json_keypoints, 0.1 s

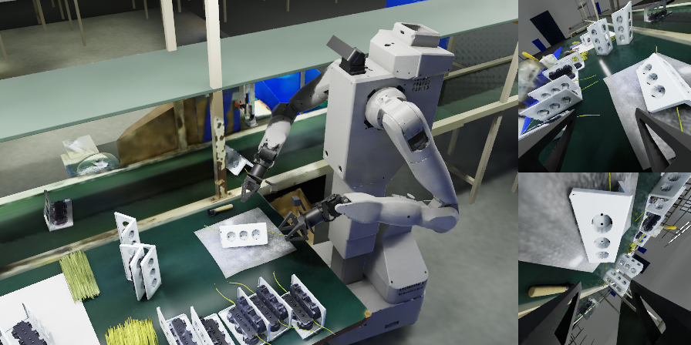R 510 -18 114, 65 50 -57, 13 67 73, 75. L 445 242 126, 93 -1 -37, -14 -94 -31, 90. Camera 977 1434 1281, -28 -78 -56, -94 34 0
{"right": {"points": [432.4, -78.0, 182.7, 504.2, -49.6, 79.2, 516.2, 14.1, 148.8]}, "left": {"points": [333.2, 243.1, 170.1, 437.3, 190.3, 108.8, 452.2, 293.2, 143.3]}}

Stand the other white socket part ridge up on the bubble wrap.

{"right": {"points": [432.2, -82.7, 182.1, 503.0, -56.8, 77.1, 516.5, 8.5, 146.1]}, "left": {"points": [332.2, 242.9, 168.1, 436.4, 190.1, 106.8, 451.3, 292.9, 141.3]}}
